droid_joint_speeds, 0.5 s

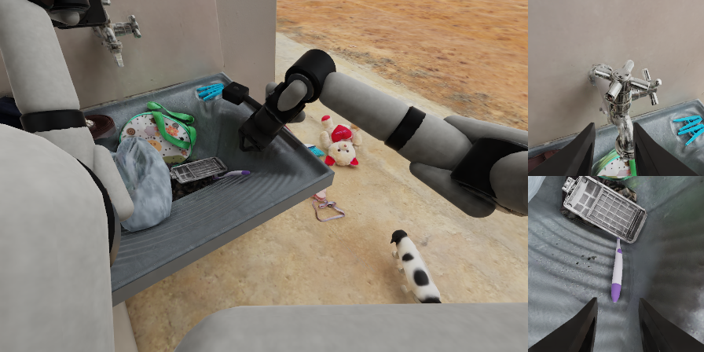R joints -46 13 -45 -98 38 69 -11, 549 98 29, 30 49 -82, 86 -50 1, 33. L joints -33 18 26 -113 22 77 3, 649 399 282, 91 23 -35, 24 -97 0, 30. Torso joints 703. Base. Camera 65 59 420, 69 0 -72, -1 -100 -1

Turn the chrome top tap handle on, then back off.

[0.08, 0.32, 0.22, -0.20, 0.06, -0.22, -0.06, 0.63, -0.01, -0.01, 0.00, 0.00, -0.01, 0.00, 0.00, 0.67, 0.000, 0.000, 0.000, 0.000]
